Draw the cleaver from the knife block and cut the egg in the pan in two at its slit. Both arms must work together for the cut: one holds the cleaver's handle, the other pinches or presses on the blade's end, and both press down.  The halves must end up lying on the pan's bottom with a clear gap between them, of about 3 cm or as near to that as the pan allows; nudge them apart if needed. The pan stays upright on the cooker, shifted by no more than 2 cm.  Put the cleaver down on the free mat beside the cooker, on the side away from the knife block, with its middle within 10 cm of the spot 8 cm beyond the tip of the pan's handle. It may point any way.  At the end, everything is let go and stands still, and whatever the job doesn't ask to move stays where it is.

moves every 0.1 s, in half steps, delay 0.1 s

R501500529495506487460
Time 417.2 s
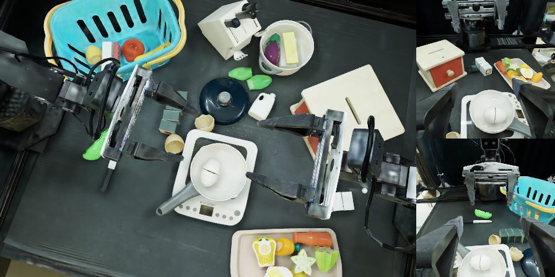C579 R515619274403508525525505597069 L493630281594514468468494405069

R500498558488514476460
R500490581484520471468
R500484589484522471487
R498484581484522471500
R498488581484522469500
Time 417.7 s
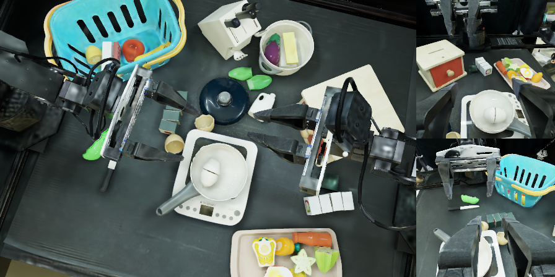C579 R515621285410531532536509593023 L493630281594514468468494405069

R497490579482520470500
R499494577482520470500
R498492575480520472500
R500494574482520470500
R500494574482520470500
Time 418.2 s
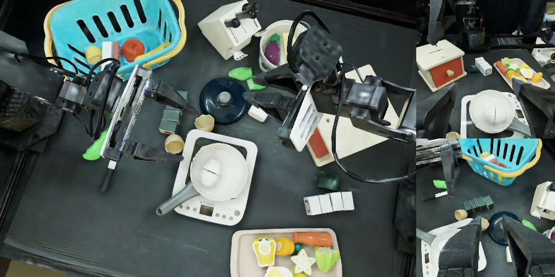C579 R515623300427558537551510585023 L493630281594514468468494405069

R502496574482522471500
R502494574482522471500
R502496572480520472500
R504498573480522472500
R504496573481522474500
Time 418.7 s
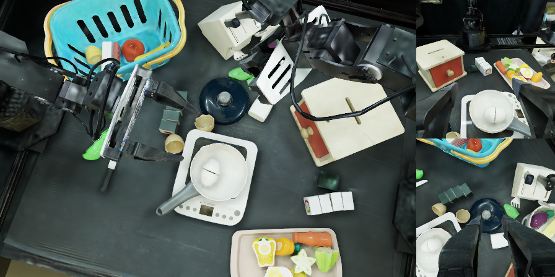C579 R515627313450580535565507576023 L493630281594514468468494405069

R503496567483522475500
R504492563486520479500
R503490553490516484500
R505486544493514489500
R505486538494512493500
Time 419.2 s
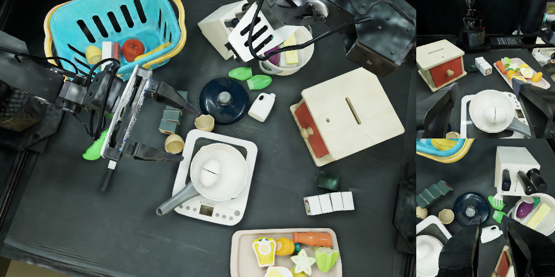C579 R515631325472592528575503566023 L493630280594514468468494405069

R504482532497510495500
R504482530497510497500
R505480530500510498500
R505480528500508498500
R507480527500508498500
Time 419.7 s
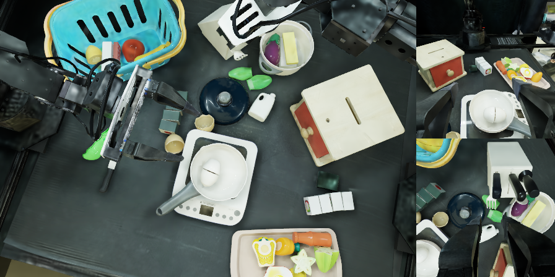C579 R515633329480595525579500562023 L493630280594514468468494405069

R504480524500508498500
R505474519502506501500
R506472515503504503500
R505474511503504505500
R505476513503504505500
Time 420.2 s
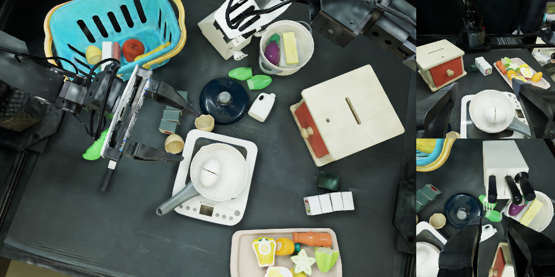C579 R515634331484596523580499560023 L493630280594514468468494405069

R505472513503504505500
R502474510503502505500
R501482504
R500484502
R500486500
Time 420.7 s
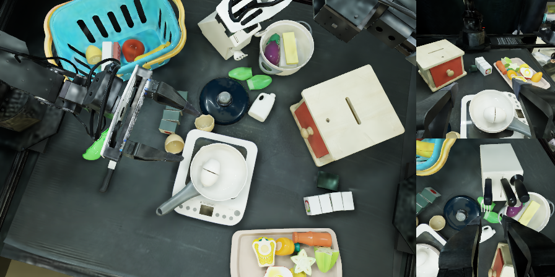C579 R515632333483595525581499559023 L493630280594514468468494405069

R500490498
hold
hold
hold
hold
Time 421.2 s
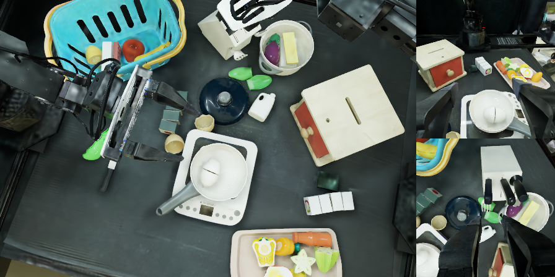C579 R515631333482595525581500559023 L493630280594514468468494405069

R494518510489502488500
R486538518478506477500
R485560520477506475500
R488560519483504482500
R490550517489502488500
R493540512492500492500
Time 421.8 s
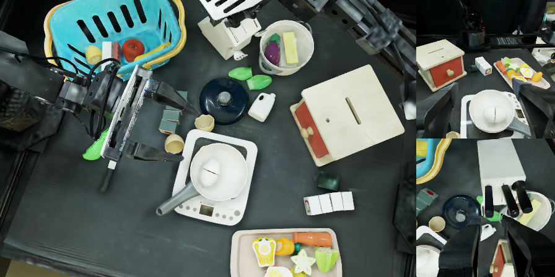C579 R512636336493599516583497556023 L493630280594514468468494405069

R494536508494500493500
R494532508497498495500
R496532507
R496528507
R496528507
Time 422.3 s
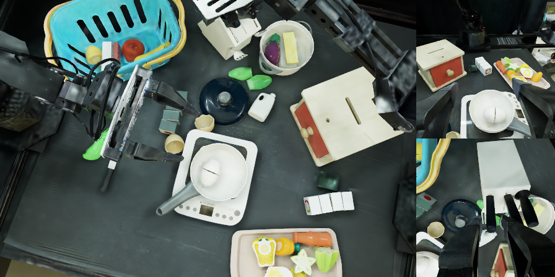C579 R510641339495599514583497556023 L493630280594514468468494405069

R498530509
R500528506
R501522504
R502518501
R502514501
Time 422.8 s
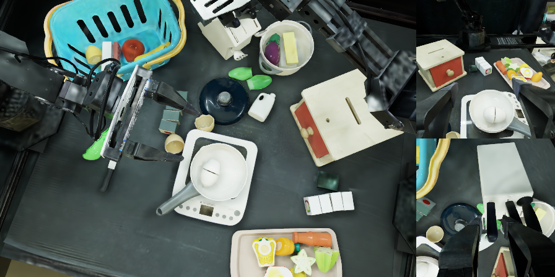C579 R510643340495599514583497556023 L493630280594514468468494405069

R502516500
R502514500
R502516500
R502510501
R502506500
R502504500
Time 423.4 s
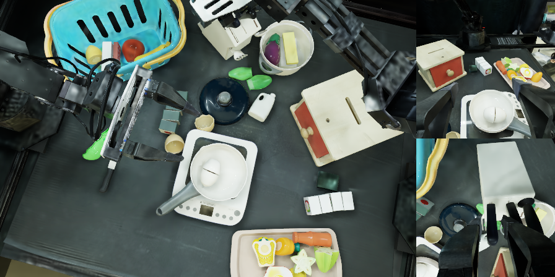C579 R510644340496599513582496556023 L493630280594514468468494405069

hold
hold
R500502500500500500477
R500502500500500500477
R500502500500500500489
R500500500500500500489
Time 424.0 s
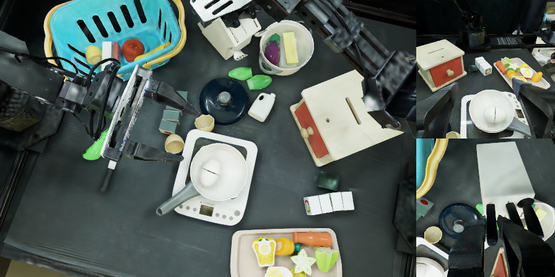C579 R510644340496599513582496556012 L493630280594514468468494405069

R500500500500500500489
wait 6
R511476485 L500500500500500500460
R520450472 L500498500500500500460
R516452475 L500500500500500500460
R517436471 L500500500500500500464
R522426465 L500500500500500500477
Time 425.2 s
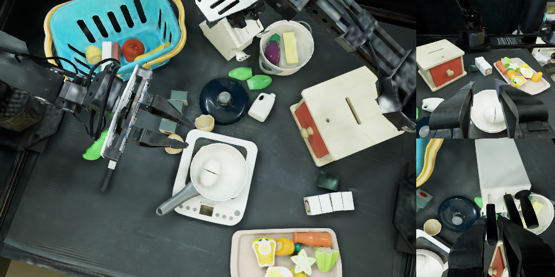C579 R513641338497599512582496557012 L493630280594514468468494405015

R515436471 L500500500500500500494
R516432467 L500502498502500510500
R519428460 L497506495507500519500
R512438466 L498500492506500515500
R511444468 L498500492506500517500
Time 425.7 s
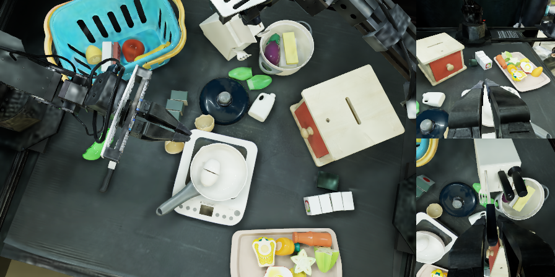C579 R517629332497599512582496557012 L492631280592522468469494405000

R512448468 L498504490508502523500
R514442457503500503490 L498504490509502527500
R513442447504498507490 L498504490511502526500
R504470433510492514490 L498504492510500522500
R494502421515488519490 L500502494507500521500
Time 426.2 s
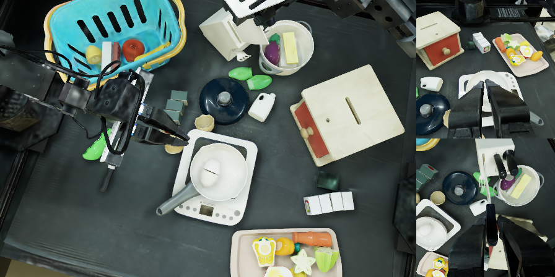C579 R521620326495599514582496557012 L491633279587540470470494405000

R487518415518486522490 L500500494506500517500
R486524413518484522490 L500502494506500517500
R487530417516484523490 L500504492507500519500
R488528420516486523490 L500508492507500519500
R488530420516486523490 L502508491507500519500
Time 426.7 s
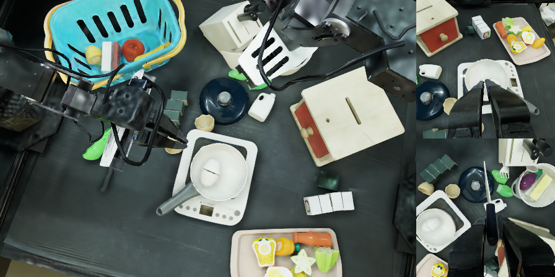C579 R520625309477594524576501565012 L490634278580554473471495404000

R488532419518486522490 L500510494507500519500
R486532419518484522490 L502508493507500519500
R486534419518484522490 L501508496507500519500
R486534419518484522490 L500510494509502518500
R486536419516484521490 L500508494509502518500
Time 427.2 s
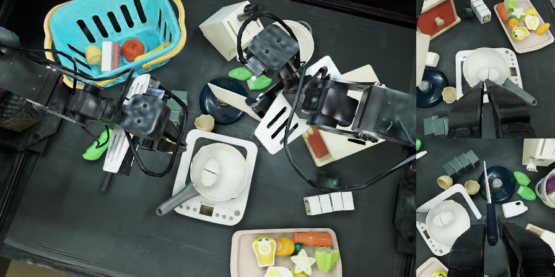C579 R519632293459585533569505572012 L489637277571566477473496404000

R486534419516484521490 L500510494509500518500
R488538419518482520490 L500508492507500519500
R488538419519482520490 L500508494507500519500
R487538417519480518490 L500510494507500519500
R488538419519480518490 L500508494509500518500
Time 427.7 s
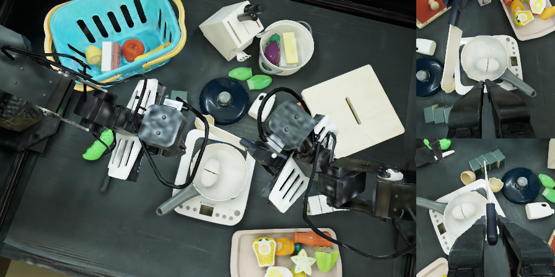C579 R518639276441572538561508579012 L489639276561577481474497404000

R489536422519480516490 L500508494508500516500
R492528444517484508490 L501504496505500511500
R493526454514486507490 L503500497504500509500
R494526460512490507490 L501504498504500509500
R496530460512490505490 L501502496504500507500
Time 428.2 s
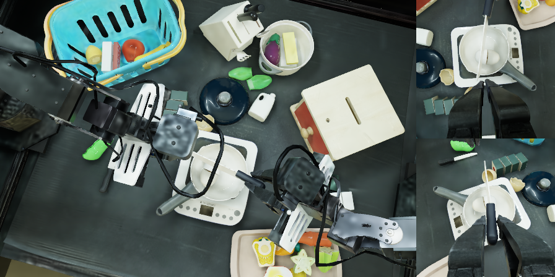C579 R517643264430560538553508585012 L488641276552584485474499403000

R495526462513490503490 L501502498502500508500
R495524470511492501490 L503500497501500506500
R496522476508494500490 L503498497
R497522478508496500490 L504500499503500503500
R497520480506496500490 L505498497
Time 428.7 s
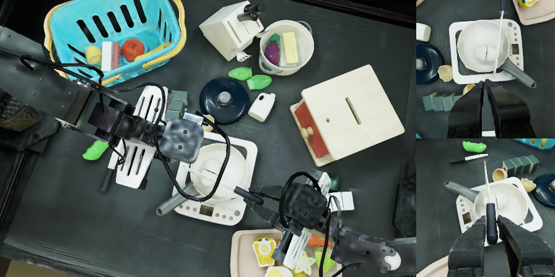C579 R516646258425554538548506587012 L488642276548587486474499403000

R497520478506496500490 L504498499503500503500
R497520480506496500490 L503498497
R498516486506498500490 L503498497
R499514490 L503498497
R498514492 L504498499
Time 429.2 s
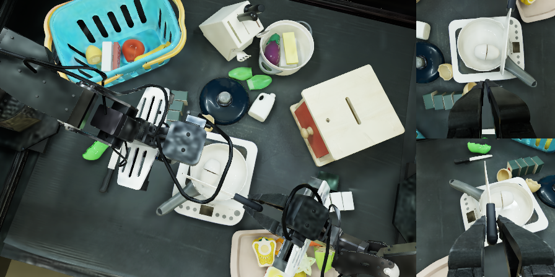C579 R516647255423551538547505588012 L488642275546588487474500403000

R499514494
R499512494 L502498500
R499514494
R499510496
R500506498
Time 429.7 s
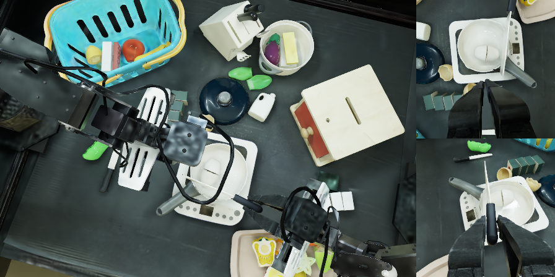C579 R516648254423551538546504588012 L488642275546588488474500403000

hold
hold
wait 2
R505490513
R510484524501500498490
R511482528
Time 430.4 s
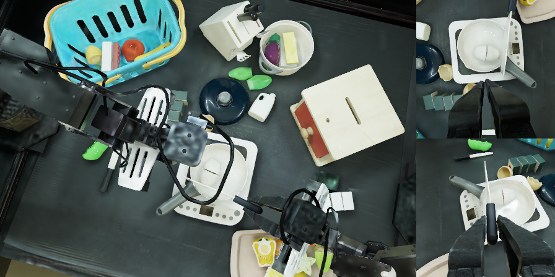C579 R516648254423552538546503589012 L488642275546588488474500403000

R512490530
R513496528
R512500524502502500490
R508498523
R505500519
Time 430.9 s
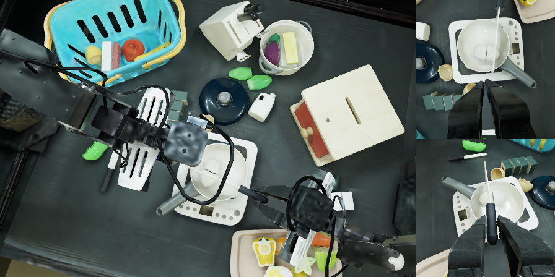C579 R518647259424552538546502589012 L488642275546588488474500403000

R506504515
R503504512
R502506510
R502506508
R502508508
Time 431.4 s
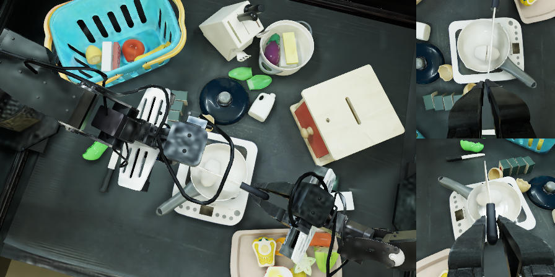C579 R519648260423552538546502589012 L488642275546588488474500403000

R502506508
R502506508
R502504508
R502502510
R502502508
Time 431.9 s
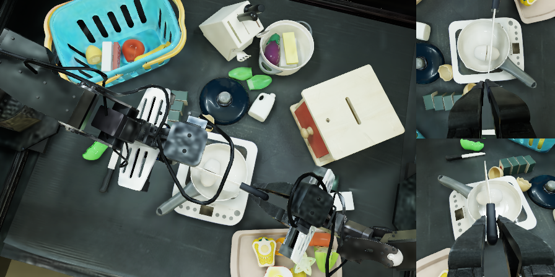C579 R519649260424552538546502589012 L488642275546588488474500403000

R502504510
R502502508
R501500506
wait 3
L504504499
R500502500 L505510497
L509514496
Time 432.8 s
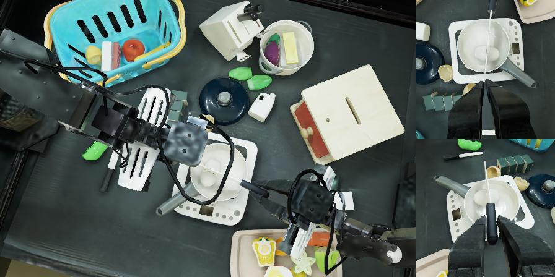C579 R519649261424552539547502588012 L489642275547588487474500403000

R500502500 L510516498
L507516496
L510518498
L508518498
R500506500 L508516498
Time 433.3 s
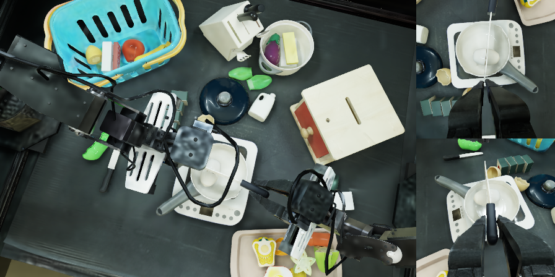C579 R519649261424552539547502589012 L490645274547588487474500403000

R500504500 L508518500
L508518500
R500500500 L510518498
L508516498
R500502502 L508516498
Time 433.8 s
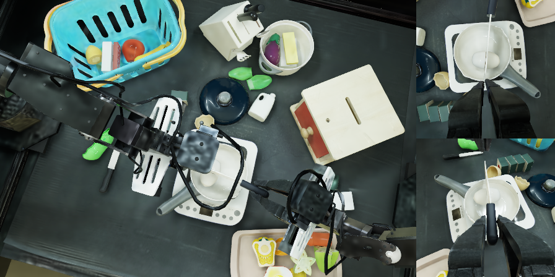C579 R519650261424552539547502588012 L492648273546588487474500403000

L510516498
R500502500 L512514499
L510510498
L508512500
R500504498 L506512500
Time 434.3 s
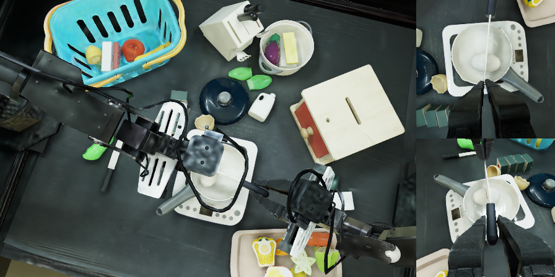C579 R519650261424552539547502588012 L494651273546588487474500403000

L504512501
R500506500 L500516502
R500508498 L499520502
R500506500 L497520505
R500506500 L497518503
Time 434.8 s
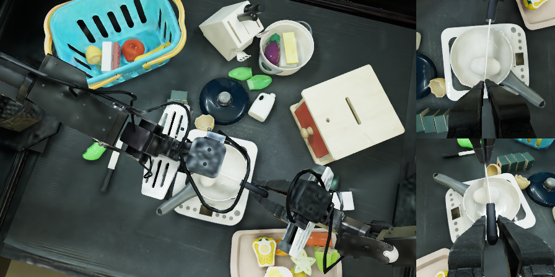C579 R519651261424552539547502588012 L495653272547587487474500403000

R500506500 L495520505
R500512498 L495520505
R502514500 L495522505
R502514500 L497520503
R501514498 L495522505
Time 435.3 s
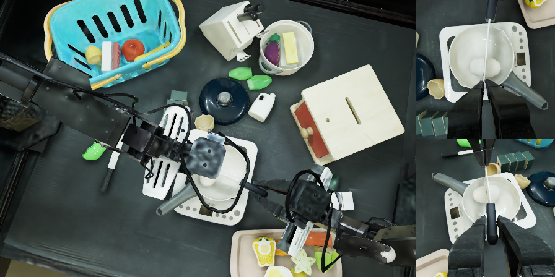C579 R519653261424552539547502588012 L495655272547587487474500404000

R500514498 L493522506
R500512500 L493520506
R501508498 L497514503
R502504500 L497512505
L495508503
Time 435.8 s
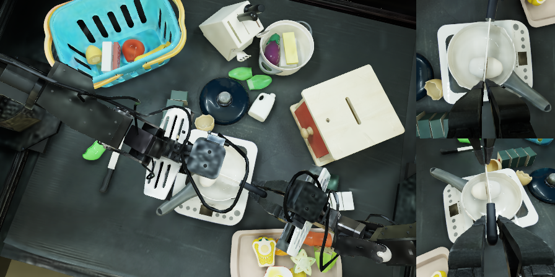C579 R519655261424552539547502588012 L495657272547587487474500404000

L495508503
L495508505
L495508505
L497506503
L499504502
L499504502
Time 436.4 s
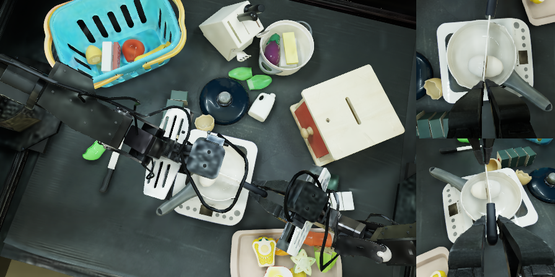C579 R519655261424552539547502588012 L494658272547588487474500403000

L499504502
L499502502
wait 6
L500490502
L500480500
L502466500
R498496499 L507448496
R497498495 L513438493
R496500491 L513438493499502494500
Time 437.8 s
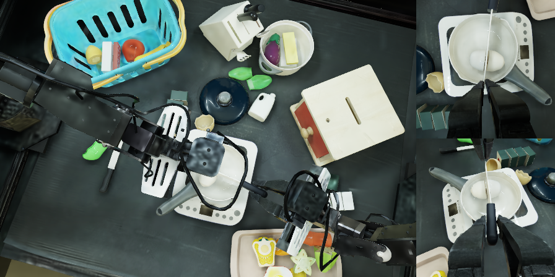C579 R520655261424552539547502588012 L493656273543589489475500403000

R492498485 L511446493
R489498482 L511452493497502495500
R490496484 L511462493496502493500
R488494486 L511468493498500492500
R493494498 L511472493498500492500
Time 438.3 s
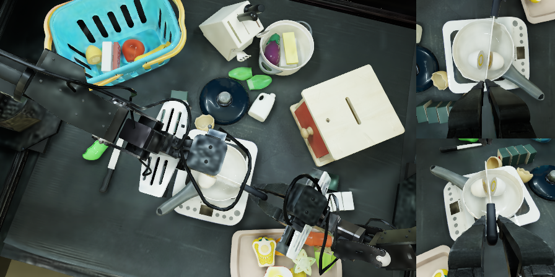C579 R520656260425553540548502588012 L493651274543590489474500403000

R498494507 L510474491498502492500
R502494514 L510474491496502493500
R506496523 L510472489496502493500
R511500526 L508480492499502494500
R512500524 L504488493
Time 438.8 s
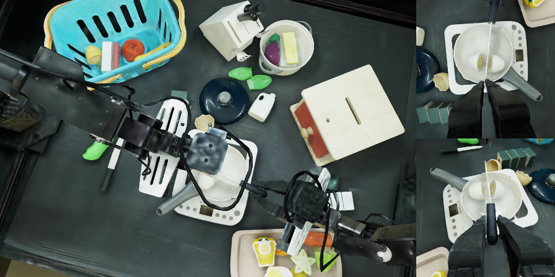C579 R519655262424552539546501589012 L494649273544589488475500403000

R510500516 L501496498
R508502515 L499498496
R508502515
R508502516 L499500496
R508502516
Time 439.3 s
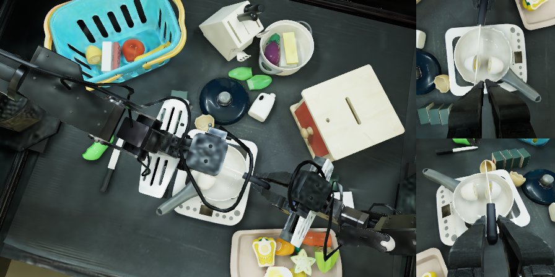C579 R521655265424552539546501589012 L494648273545588488474500403000

R508502515
R507500511
R506502507
R505504503
R503502503
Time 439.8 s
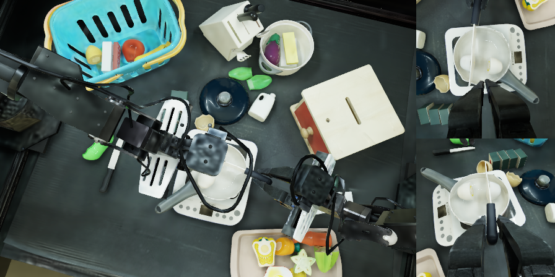C579 R522655267424552539546502589012 L494648273545588488474500403000

R503502503
R503504503
R503502503
hold
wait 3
R500464498 L495480503
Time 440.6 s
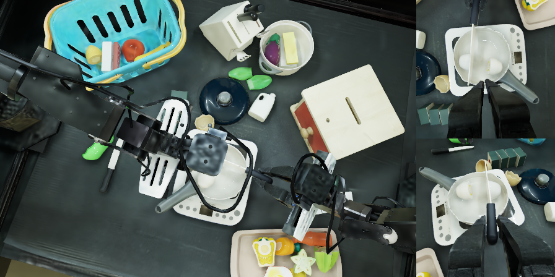C579 R522655267424552539547502588012 L494648273545588488474500403000

R499430494 L487460505
R467416477504498501490 L483446506
R438418458506498500490 L479444507500500498500
R422448444508496500490 L477454508499500496500
R419478440510494498490 L479462505499500494500
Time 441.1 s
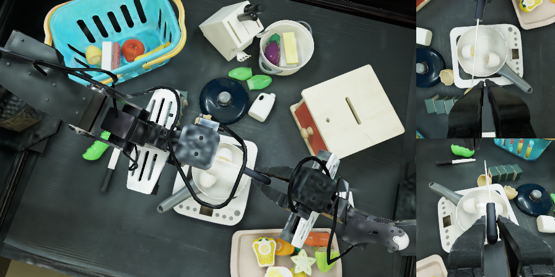C579 R518643265425552542546496589012 L491639274546588488475500403000

R419494442514494497490 L478470503499500494500
R439494456510494499490 L480486503
R438492452510492499490 L477490506500500498500
R430496452514492497490 L473490509500500498500
R422496446516492496490 L469488508499500496500
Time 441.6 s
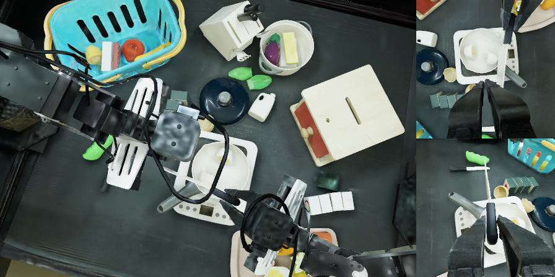C579 R504643257426551544544487589012 L488631275551585486474500403000

R438492452510494499490 L477494506
R440492451510494499490 L476494504500500498500
R431492447512494499490 L472494505499500496500
R423492439514492498490 L469490508499500496500
R440490449510492499490 L477496506
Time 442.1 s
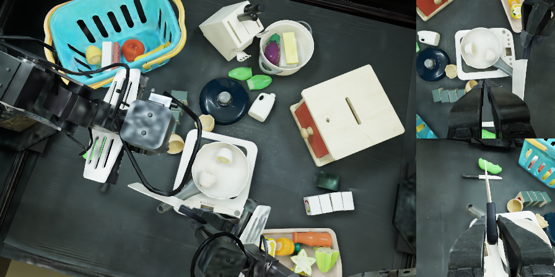C579 R491645249427549547540476588012 L482627276555582485474499403000

R440492449508494500490 L486504503
R433494447510494499490 L494512501
R427494440512492499490 L496514501
R443490446508492500490 L496516501
R449506453507494502490 L498514499
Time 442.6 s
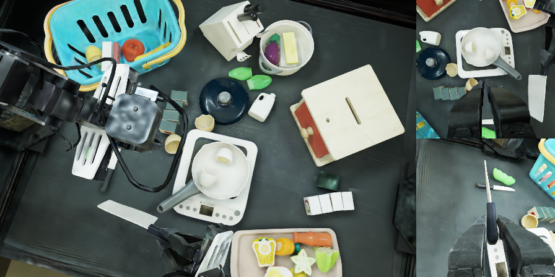C579 R478647241427548549536466587012 L480625277556581484474499403000

R450524457509494502490 L499510502
R447538454511494501490 L500508500
R461516460507494502490 L500504500
R478520471503494503490
R486524479499496504490
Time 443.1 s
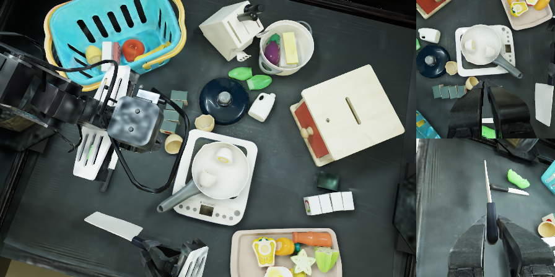C579 R470657235427546551534460585012 L480626277555582485474499403000

R489528482499496504490
R491522482499496504490
R494516483499496504490
R494512483499496504490
R496508483
